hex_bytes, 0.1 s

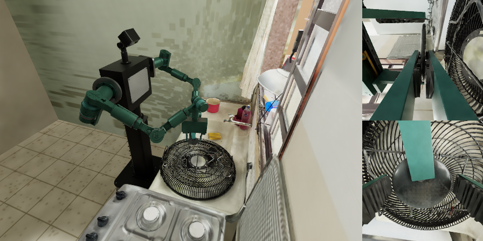R 80 765 903, 0 100 7, 99 0 -10, 79. L 82 775 926, 4 0 -100, 1 100 0, 6. Camera 962, 0 56 83, 100 0 0

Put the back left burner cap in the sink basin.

7E37F476F8008008000007F080A7F4800800800FFF
